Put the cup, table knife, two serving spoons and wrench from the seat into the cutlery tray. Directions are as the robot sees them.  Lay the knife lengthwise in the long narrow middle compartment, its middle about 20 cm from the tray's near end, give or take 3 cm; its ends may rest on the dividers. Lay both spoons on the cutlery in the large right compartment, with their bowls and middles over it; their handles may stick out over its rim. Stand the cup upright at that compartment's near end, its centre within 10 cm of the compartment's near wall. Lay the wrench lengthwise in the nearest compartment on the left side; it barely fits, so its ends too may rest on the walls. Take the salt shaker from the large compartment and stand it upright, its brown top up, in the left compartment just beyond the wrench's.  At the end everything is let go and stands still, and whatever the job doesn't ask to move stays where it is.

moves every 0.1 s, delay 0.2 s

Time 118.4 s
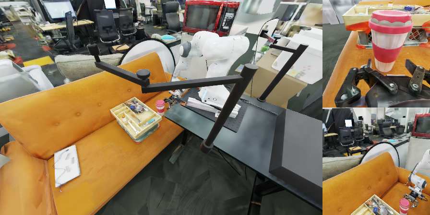C545 R498728477429541442439506579086e556584494

R484509491
R485508493
R487507494
R489506495e492507493
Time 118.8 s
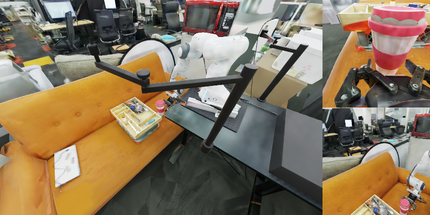C545 R495730473430541442439506579086e554586493

R489505495e491506493
R490505495
R491505494
R492505494
